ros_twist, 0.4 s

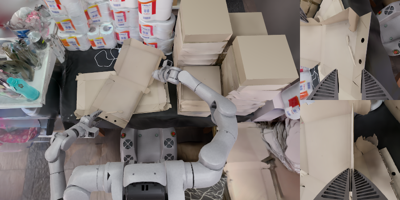R 662 -54 98, 45 32 -83, -20 -87 -45, 2. L 373 301 110, 60 -35 -72, -69 24 -69, 55. Camera -4 -19 1359, 36 0 -93, -3 -100 -1

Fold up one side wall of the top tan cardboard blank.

right_twist: {linear: {x: 0.000, y: 0.000, z: 0.000}, angular: {x: 0.00, y: 0.00, z: 0.00}}
right_gripper: {position: 0.000}
left_twist: {linear: {x: 0.000, y: 0.000, z: 0.000}, angular: {x: 0.00, y: 0.00, z: 0.00}}
left_gripper: {position: 0.056}
